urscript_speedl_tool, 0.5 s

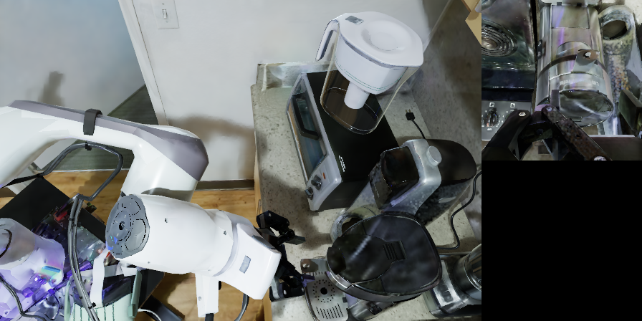R 111 594 169, 70 71 9, -13 0 99, 64. Camera 937, 0 84 54, 100 0 0

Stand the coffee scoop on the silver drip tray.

speedl(in_tool([0.037, 0.002, 0.085, 0.01, -0.01, 0.04]), a=5)
rq_move(94)
